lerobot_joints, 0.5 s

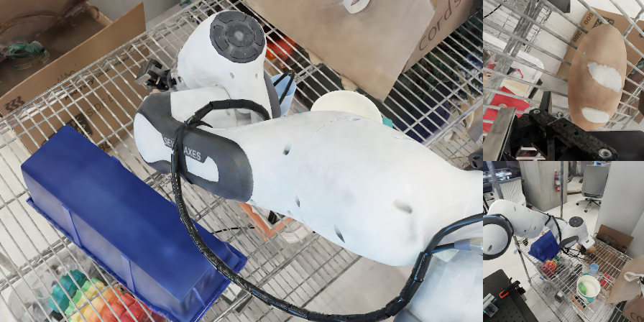R joints 23 74 -25 -64 48 158 34, 855 90 50, 48 6 -88, 70 58 42, 88. Camera 337 332 855, 38 -28 -88, -60 -80 0
{"j1.pos": 23.5, "j2.pos": 73.6, "j3.pos": -24.8, "j4.pos": -63.5, "j5.pos": 47.7, "j6.pos": 158.1, "j7.pos": 34.0, "grip.pos": 100}

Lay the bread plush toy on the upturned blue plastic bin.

{"j1.pos": 21.2, "j2.pos": 82.7, "j3.pos": -26.9, "j4.pos": -49.9, "j5.pos": 45.0, "j6.pos": 154.5, "j7.pos": 39.9, "grip.pos": 55}
